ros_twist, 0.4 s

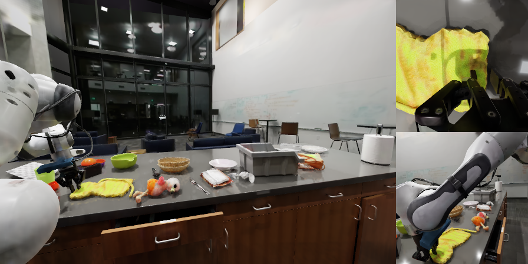R 571 -396 28, -18 -12 -98, 75 62 -22, 29. Camera -337 -14 416, 44 -89 -12, -90 -44 -1

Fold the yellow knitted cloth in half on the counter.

twist: {linear: {x: 0.000, y: 0.000, z: -0.001}, angular: {x: 0.00, y: 0.00, z: 0.00}}
gripper: {position: 0.028}
